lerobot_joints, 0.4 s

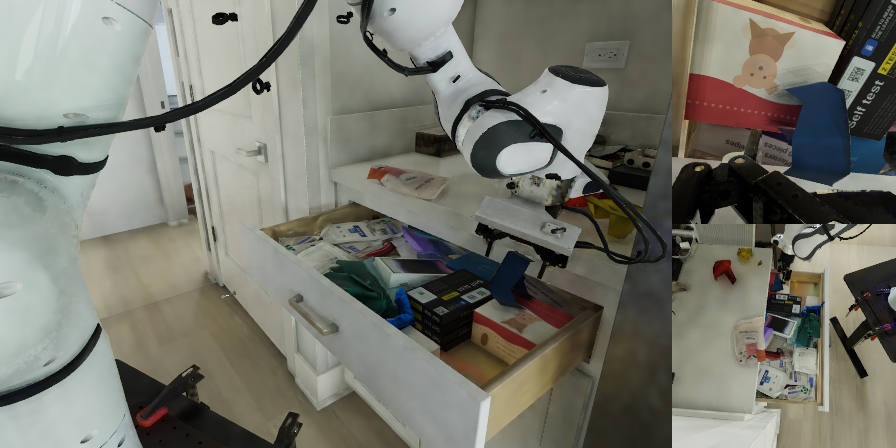R joints -32 27 0 -109 28 145 -45, 593 -329 -35, 31 13 -94, 15 97 18, 87. Camera -122 -368 316, 81 45 -38, 48 -88 -3
{"j1.pos": -32.0, "j2.pos": 27.2, "j3.pos": -0.4, "j4.pos": -108.8, "j5.pos": 27.7, "j6.pos": 145.0, "j7.pos": -45.4, "grip.pos": 100}

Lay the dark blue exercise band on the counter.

{"j1.pos": -32.1, "j2.pos": 30.4, "j3.pos": 0.7, "j4.pos": -107.4, "j5.pos": 29.4, "j6.pos": 148.7, "j7.pos": -46.5, "grip.pos": 100}
